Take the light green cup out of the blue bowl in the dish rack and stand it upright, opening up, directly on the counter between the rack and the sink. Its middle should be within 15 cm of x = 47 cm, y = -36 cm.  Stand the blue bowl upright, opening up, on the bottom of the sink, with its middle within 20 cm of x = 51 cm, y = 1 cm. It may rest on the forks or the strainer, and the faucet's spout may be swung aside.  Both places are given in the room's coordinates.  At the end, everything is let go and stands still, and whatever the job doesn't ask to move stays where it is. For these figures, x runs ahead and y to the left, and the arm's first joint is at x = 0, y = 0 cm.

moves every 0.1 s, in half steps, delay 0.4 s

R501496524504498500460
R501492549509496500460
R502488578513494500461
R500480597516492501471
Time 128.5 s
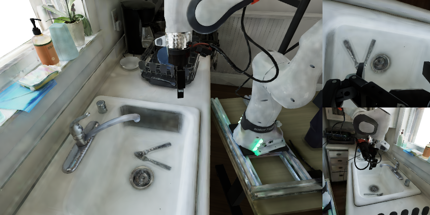C543 R517612385505596472501472404088e627512389

R500478601516490501482
R502476605517490498492
R502476605519490497500
R501476607519488497500
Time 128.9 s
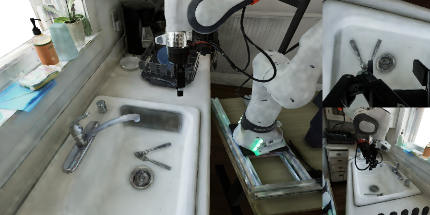C543 R517612391505597477502477403058e627512388

R501476607519488497500
R502476609519488497500
R501476607518490495500
R502476609518490495500
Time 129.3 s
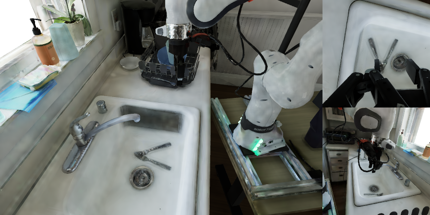C543 R517610405505599486506486401045e627512387

R501476610518488495500
R501476610519488497500
R501478610519488497500
R499478611520490499500
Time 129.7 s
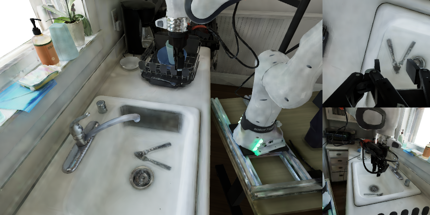C543 R518607420505600496510496401045e625511387

R496478610520490499500
R492478612521488501500
R492478612521488501500
R492478612521488501500
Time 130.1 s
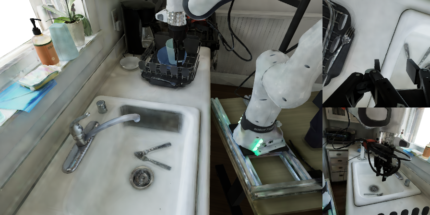C543 R519605434506600506514505401045e622510386

R493478614520490499500
R494478611520490499500
R493480605518490500500
R492484581515492499500
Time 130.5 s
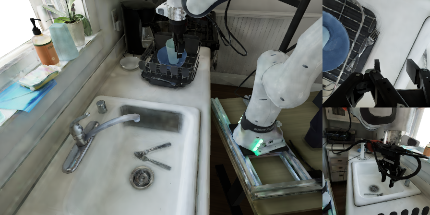C543 R519602449506599515518514403045e620510387

R493486569513492500500
R494486562511492499500
R494486557511492499500
R494486555509494500500
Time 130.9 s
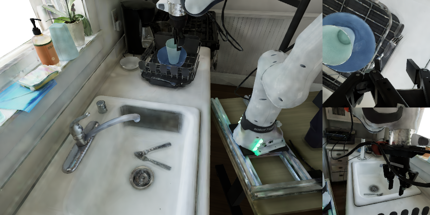C543 R519600463505597524522523405045e616509387

R493488548509494500500
R493490539507494501500
R494490537507494501500
R496490536507496501500
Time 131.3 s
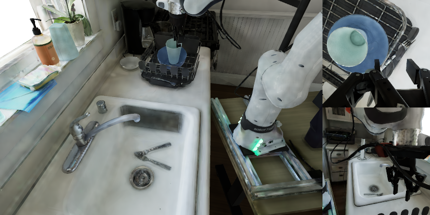C543 R519599469505596529524527407045e614508388

R497488538507496501500
R497488538504496500500
R496490531504496500500
R496490527
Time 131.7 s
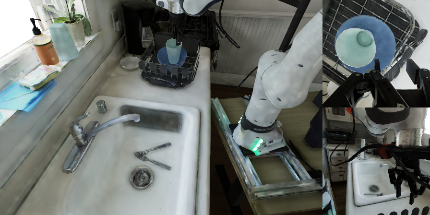C543 R519599473505595531525529408045e613508388

R495492521
R494492519
R496492518
R496492518
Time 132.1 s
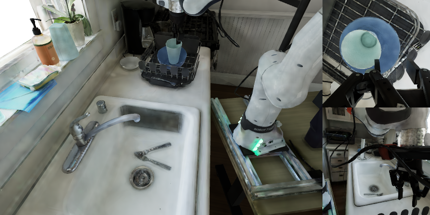C543 R519598476505594532525530408045e612508388

R497492515
R497496513
R498498505
hold
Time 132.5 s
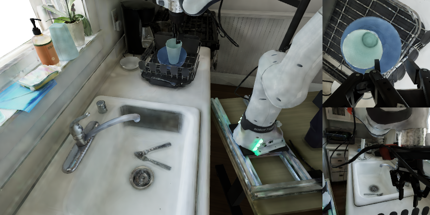C543 R519598476504594533526531408045e612508389

hold
hold
hold
R502524508
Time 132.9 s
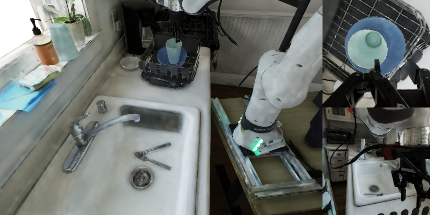C543 R518597478504594534527532409045e611508389

R503550519499500503500
R506578529
R509596531
R510586524498500501500
R507578519
R506568515496500502500
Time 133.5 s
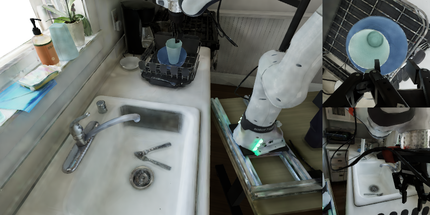C543 R518600480503594534527532409045e609508389

R505554509
R505542504
R501526497
R501516493
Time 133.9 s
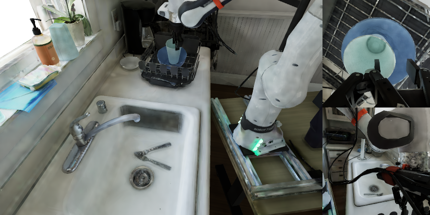C543 R519612485503594534526532409045e602508392

R499510489496500505460
R501508488496500505460
R501506488496500505460
R502508486496502505469
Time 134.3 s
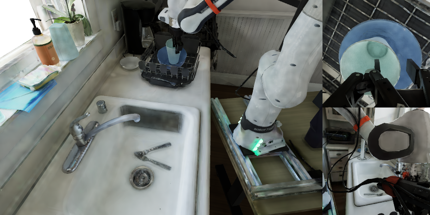C543 R520617488503594534527532409045e598508393

R503506487497502504479
R502504490496500502489
R501500493
R500496496
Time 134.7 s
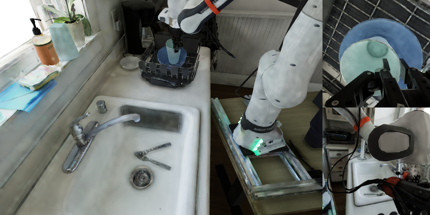C543 R519617488503594534527532409016e598508394

R502496495
R503496496
R501496497
R501496497
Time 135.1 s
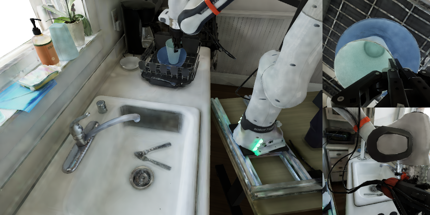C543 R519618487502594533526531409003e598508394

hold
R500484496
R501468493
R496442484
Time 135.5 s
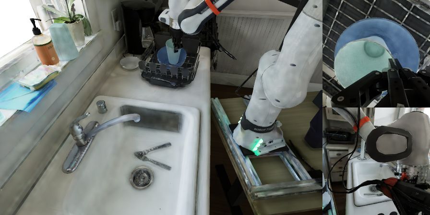C543 R519618486502595533526531409003e599508393

R489418474
R474400459
R464392447
R460406444
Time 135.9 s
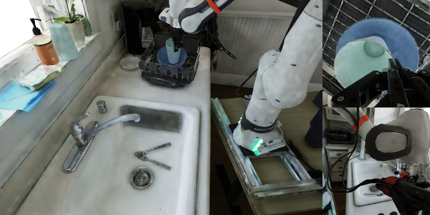C543 R520616486501595532526531409003e600508393

R461422446
R473452465502506499497
R484474481503508496497
R490490494503508496497
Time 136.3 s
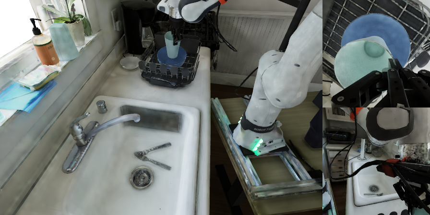C543 R517604480500595532528531409003e607508390

R493494499503508496497
R492494502503508496497
R492494502503508496497
R492496502503506496497
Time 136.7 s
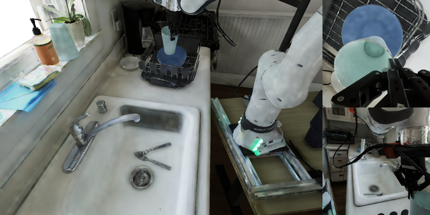C543 R514597475499595532529531409003e611508389

R493498504
R495500507
R497502508
R500502509
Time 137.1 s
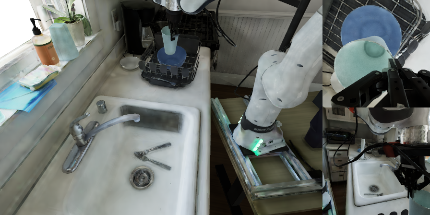C543 R514596474500595532527531409003e611508389

R501500506
R502500504
hold
hold
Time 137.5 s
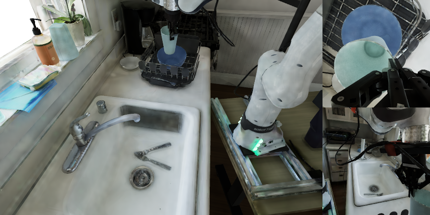C543 R512596474502595532526531409003e609508389

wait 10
R487500480496496502497
R473500460493492504497
R456500442490486503497
R444500423486482503497
R441500416485480501497
R441500416483480502497
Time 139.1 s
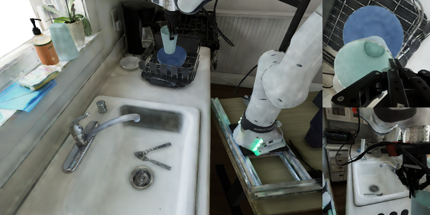C543 R512596475502594533527531409003e608508389

R440498418483480502497
R441496420485480501497
R440498423484480499497
R438502424484480499497
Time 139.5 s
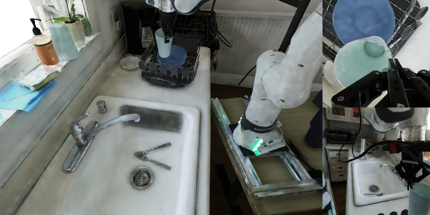C543 R505596466499596529532528409003e608508390

R438516428484480499497
R440530432486480498497
R447552444487484497497
R452568455490486498497
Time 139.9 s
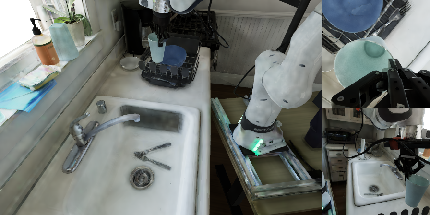C543 R498596455495597523539523411003e607508390

R458582472494490501497
R468594483496492502497
R478600489496494502497
R485600492496494502497
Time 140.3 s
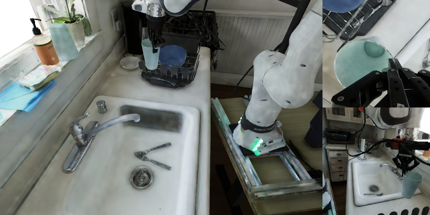C543 R492599445494599516545517413003e604507390

R488600495495496503497
R489598497496496505497
R490594498496496505497
R490586498
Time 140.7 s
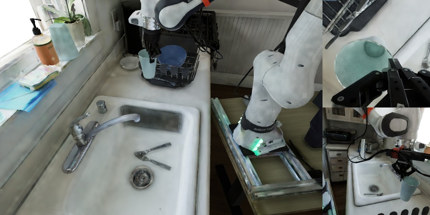C543 R489611443495599515548516414003e597507390

R492574497
R490552498
R490542498
R490536498
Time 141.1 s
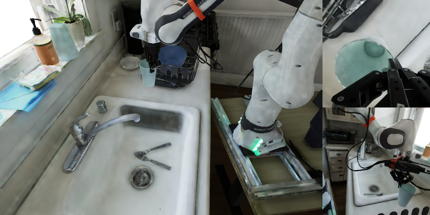C543 R488624442494599515548515414003e590508390

R492536497
R495536498
R495534498
R493534499
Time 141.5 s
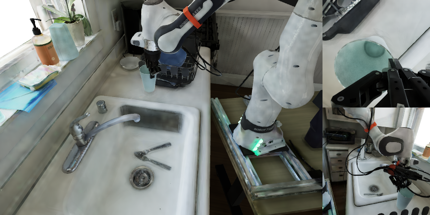C543 R488631442495599514548515414003e586508391

R493534499
R493532499
R495526498
R495520498
